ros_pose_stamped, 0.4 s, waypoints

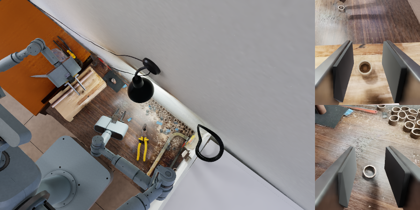R 460 -73 58, 71 26 -65, 33 -94 -1, 33. L 407 163 123, -13 -75 -65, -99 10 8, 33. Camera 395 -368 1382, 17 12 -98, 64 -77 2
right_pose: {position: {x: 0.4601, y: -0.0730, z: 0.0577}, orientation: {x: -0.896, y: -0.150, z: -0.410, w: 0.074}}
right_gripper: {position: 0.0333}
left_pose: {position: {x: 0.4070, y: 0.1632, z: 0.1230}, orientation: {x: 0.624, y: -0.661, z: 0.251, w: 0.332}}
left_gripper: {position: 0.0332}

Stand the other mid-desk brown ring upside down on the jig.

right_pose: {position: {x: 0.4611, y: -0.0734, z: 0.0336}, orientation: {x: -0.894, y: -0.152, z: -0.416, w: 0.071}}
left_pose: {position: {x: 0.4068, y: 0.1501, z: 0.1781}, orientation: {x: 0.623, y: -0.662, z: 0.250, w: 0.332}}
left_gripper: {position: 0.0334}
